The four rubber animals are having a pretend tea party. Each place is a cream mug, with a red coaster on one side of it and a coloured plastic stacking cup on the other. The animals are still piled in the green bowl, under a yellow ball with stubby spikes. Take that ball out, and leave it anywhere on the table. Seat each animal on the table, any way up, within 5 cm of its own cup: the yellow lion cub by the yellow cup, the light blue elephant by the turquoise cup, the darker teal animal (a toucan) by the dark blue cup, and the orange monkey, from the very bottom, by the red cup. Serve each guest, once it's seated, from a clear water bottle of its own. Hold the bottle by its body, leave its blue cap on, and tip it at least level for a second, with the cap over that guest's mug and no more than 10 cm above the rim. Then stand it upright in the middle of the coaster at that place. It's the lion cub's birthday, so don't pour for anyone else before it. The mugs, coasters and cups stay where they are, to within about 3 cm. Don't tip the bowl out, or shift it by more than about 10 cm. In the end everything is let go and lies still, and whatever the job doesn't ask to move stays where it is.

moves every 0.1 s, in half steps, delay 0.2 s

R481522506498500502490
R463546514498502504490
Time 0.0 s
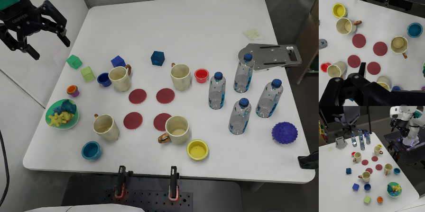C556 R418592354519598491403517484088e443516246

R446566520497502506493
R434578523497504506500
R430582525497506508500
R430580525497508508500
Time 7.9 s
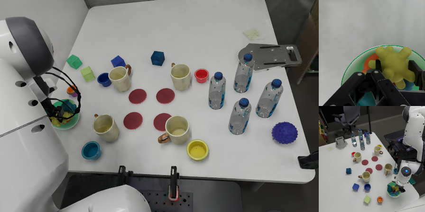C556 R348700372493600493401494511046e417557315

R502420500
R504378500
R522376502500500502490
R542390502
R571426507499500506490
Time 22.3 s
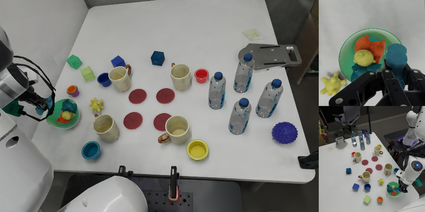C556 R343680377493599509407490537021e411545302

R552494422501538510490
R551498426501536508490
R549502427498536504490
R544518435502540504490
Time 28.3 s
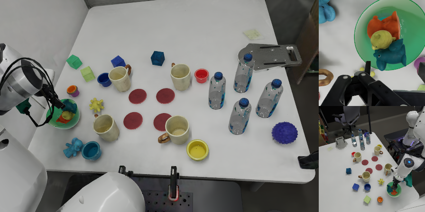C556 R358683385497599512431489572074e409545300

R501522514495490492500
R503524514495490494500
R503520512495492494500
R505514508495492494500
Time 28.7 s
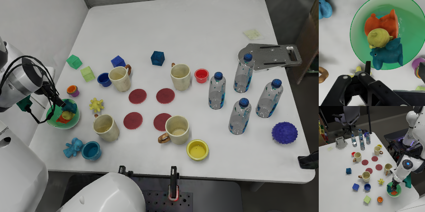C556 R358684387498599511429491570074e409547302

R505508506495494494500
R502506502497494494500
R502504500497496494500
R504506500497496494500
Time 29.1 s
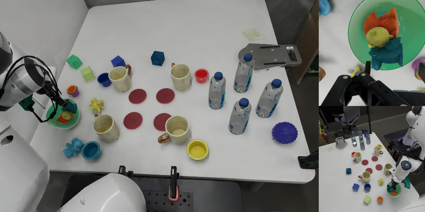C556 R358686388498599510428491569074e409549303

R504506500497496494500
R502504502
hold
hold
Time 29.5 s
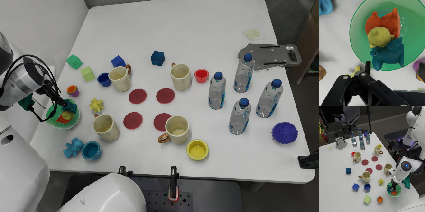C556 R358686388499600509427493568074e408549303

hold
hold
hold
R502526502500498500500
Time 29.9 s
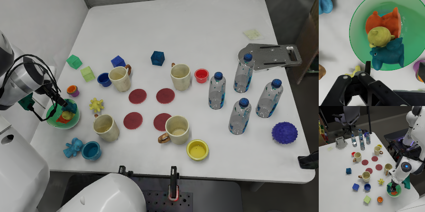C556 R358687388500600509426494568074e408550304

R502548504500494500500
R501564508500492500500
R497566512502492502500
R493554515504494504500
R489544515505496506500
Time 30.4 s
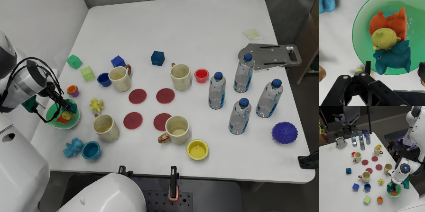C556 R359692388502600507425497566074e407553305

R489532513505498506500
R487526513505500506500
R489522511505500506500
R489522511505500506500
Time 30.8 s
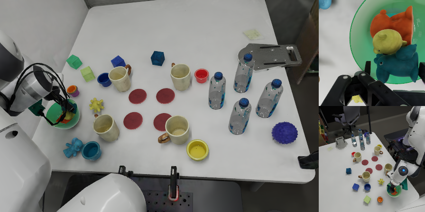C556 R359699388502600507423497564074e405558308

R489522511505500506500
R489522511505500506500
R491518509505500506500
R491512509505500506500
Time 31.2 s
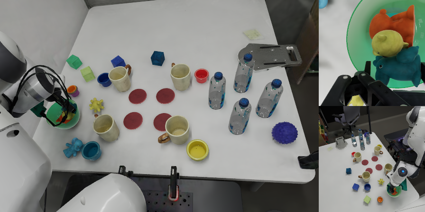C556 R359702389502600507423497564074e405560309

R491508507505500506500
R493504507503500506500
R493502507503500506500
R492502505503502506500
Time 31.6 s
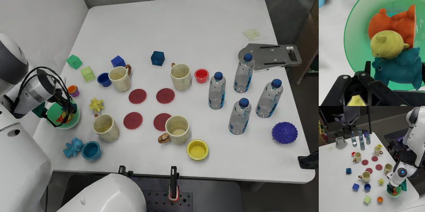C556 R359704389502600507423497564074e404561310

R494502505503502506500
R496502502
hold
hold
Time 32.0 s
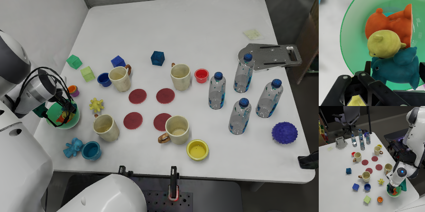C556 R358704390500600508423495564074e405562310

hold
R500498496
R502498496
R502498496
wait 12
R500498498500498500460
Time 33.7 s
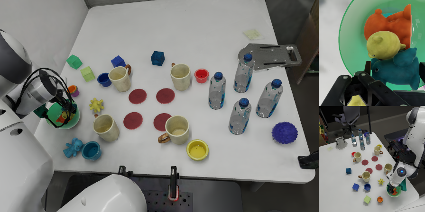C556 R358704390499600509424494564074e405562310

R500498500500498500460
R500500500500498500460
R500500500500498498460
R500502500500500498460
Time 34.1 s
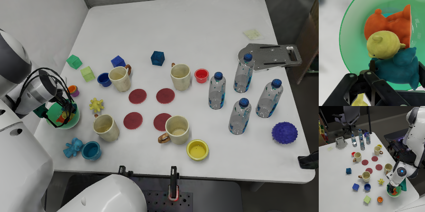C556 R358704390499600509424494564061e405562310

R500502500500500498460
R500502500500500498460
hold
hold
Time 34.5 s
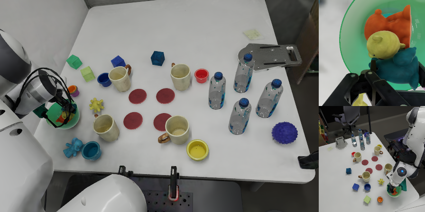C556 R358704390499600509424494564060e405561310

hold
R504502502
R504484502
R502466504
R502444504
R504426504
R515424512498496500490
R526430521498492500490
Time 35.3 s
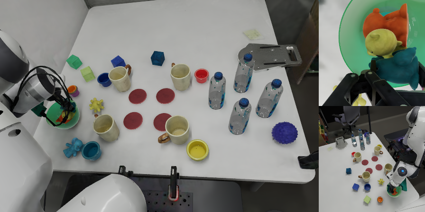C556 R357701391499600509424493564060e406560309

R544444538496488502490
R557456550496484502490
R564478560494480505490
R561496564492478505490
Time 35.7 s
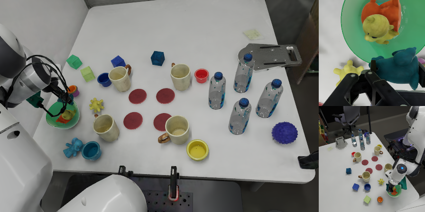C556 R360691396499600510421493561060e409555309

R553520565490476505490
R545538568488474505490
R539556568488474505490
R531564567491476507490
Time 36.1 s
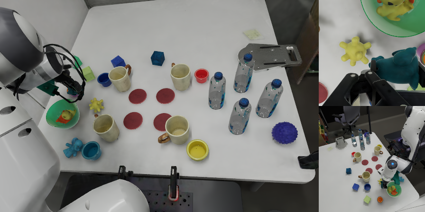C556 R372689404498600507415494553060e416555313

R525566566491478509490
R520566560493480509490
R516564557493480511490
R505548546495486509490
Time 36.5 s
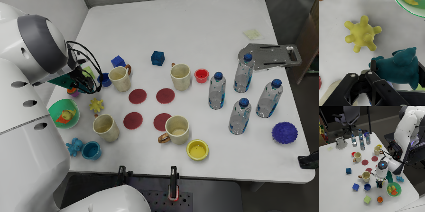C556 R379696410496600503410496543060e420562319

R498548534497492508490
R491546527499496506490
R488546519
R490544519
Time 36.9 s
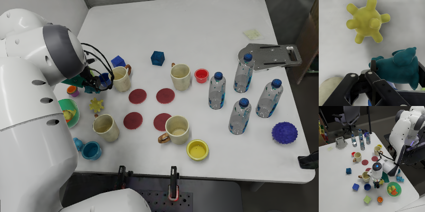C556 R383704415494600500407494536060e423571324

R492540521
R492534521
R492530523
R494528523
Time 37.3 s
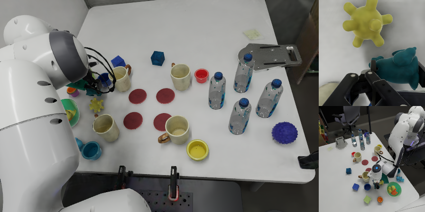C556 R382709415494600499407495535060e423575325

R494528523
R494528521
R494522521
R494516521
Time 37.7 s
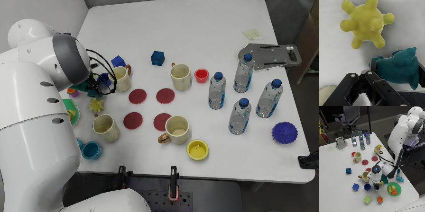C556 R382712415494600498407495535060e423577326

R494512521
R494510521
R496508519
R497508512
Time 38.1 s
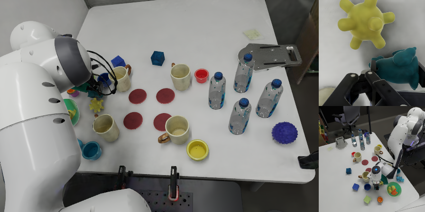C556 R382713415494600498407495535060e423579326

R499506508
R498502504
hold
hold
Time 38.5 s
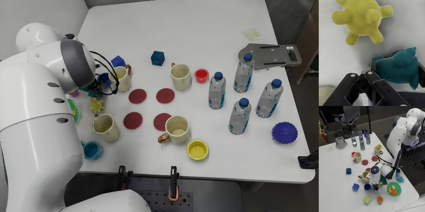C556 R382714417492600499407493536060e424581327

hold
hold
R502498498
R502498498
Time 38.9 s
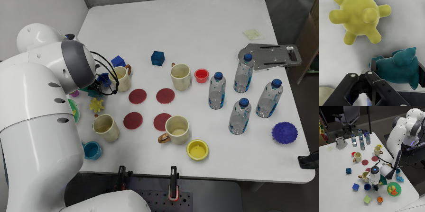C556 R381714418491600499407492535060e424582327

R502498498
R502498498
R502498498
R502498496
R502498496
R502498496
R502498496
R502498496
R502498496
R502498498
R502498498
R504498498500500500523
R504498498500500500523
R504498498498500500523
R502496500498500500516
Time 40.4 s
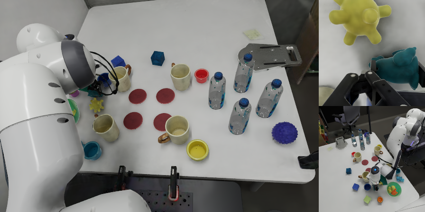C556 R381715418491600499407492535063e424582327

R504452500498500500507
R506410499
R505394491498496498500
R504396479496490498500
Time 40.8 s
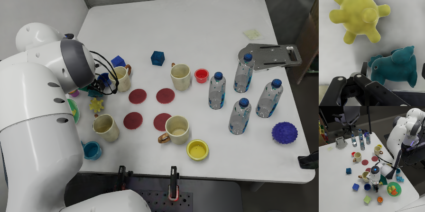C556 R381712418491600500407492535083e424580327

R494416458496474496500
R482438442497458494500
R468456427497448494500
R462464422497444494500
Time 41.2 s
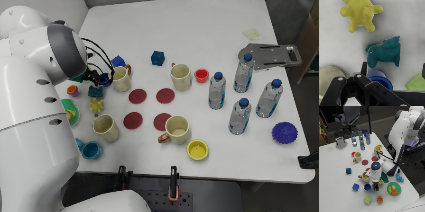C556 R380698418492600502405492529083e425569324

R458468420497442494500
R456468420499442494500
R455470418500440496500
R453472418500440498500
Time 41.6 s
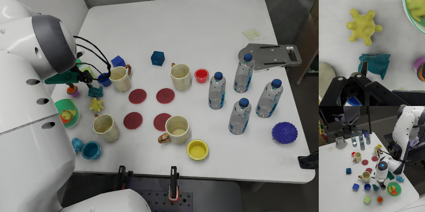C556 R374692408495600500400495503083e424561320

R451476419500440498500
R450480421502440498500
R450486427502442498500
R455492436504448500500
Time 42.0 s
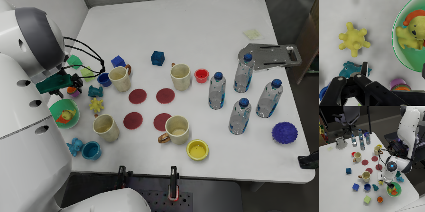C556 R367689395498600498404498473083e422555316

R465494455502458500500
R472500467502464500500
R475502476502468502500
R476504482502472502500
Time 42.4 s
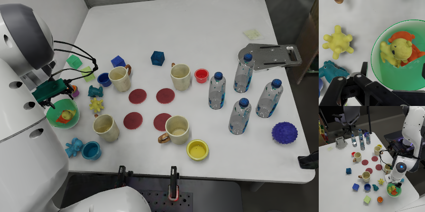C556 R361688385501600498413500451083e421551313

R476504486502474502500
R479504490502478502500
R479502496502482502500
R484504500502488502500
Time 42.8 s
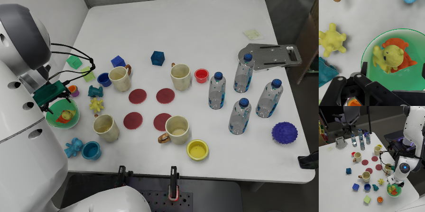C556 R359690380502600499420501440083e420551312

R484508506502492502500
R487514507502494504500
R487512509502494504500
R487510511
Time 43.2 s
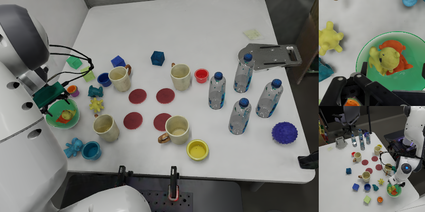C556 R358690379502600499423501436083e419551312

R487508513
R488508515
R488508515
R489508513
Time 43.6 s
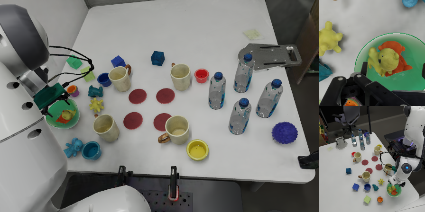C556 R358691378502600500424501435083e419551312

R491508513
R491506511
R493504511
R495502507
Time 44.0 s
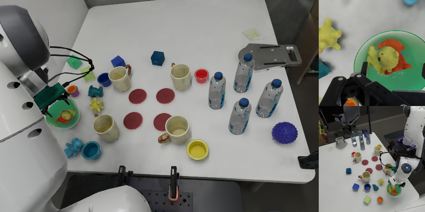C556 R357691379501600500425501434083e419551312

R498502504
hold
hold
R502498498
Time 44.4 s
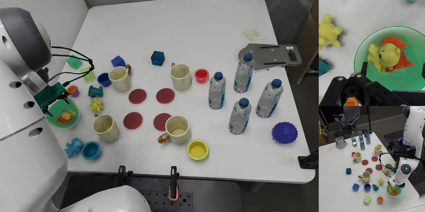C556 R356692380500600501425501434083e419553313

R502498496
R502498496
R502498496
R502498496
R502498496
R502498496
R502498496
R502498496
R502498496
R502498496
R502498498
R504498498
R504516498498498498483
R504534500500494498483
R504550502500492500486
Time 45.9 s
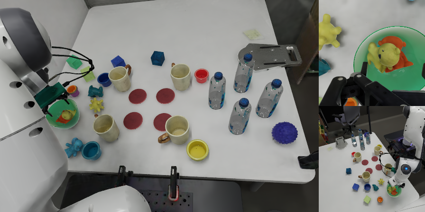C556 R356692380500600500425501434082e419553313

R502558504500494500500
R499558508
R494550517
R490544521504496504500
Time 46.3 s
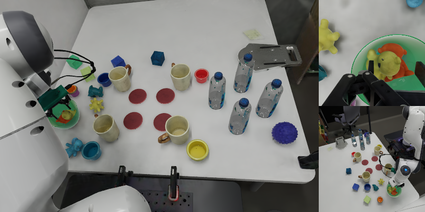C556 R357697378503600498427501432066e418555314

R490536523505496506500
R490534523507498505500
R490532523506498503500
R492532523506498503500
